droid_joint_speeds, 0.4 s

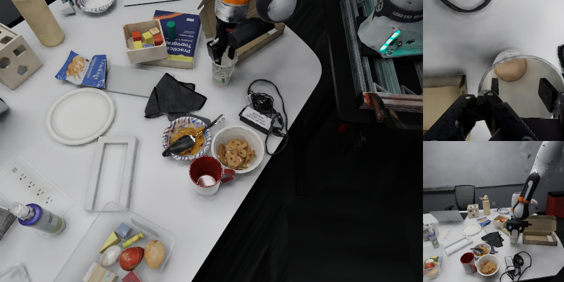R joints 9 26 3 -138 5 169 52, 489 106 104, 5 4 -100, 72 69 6, 51. Camera 479 749 785, 3 -45 -89, -100 -9 1

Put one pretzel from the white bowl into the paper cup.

[0.01, 0.00, -0.01, 0.01, 0.01, -0.01, 0.00, 0.52]
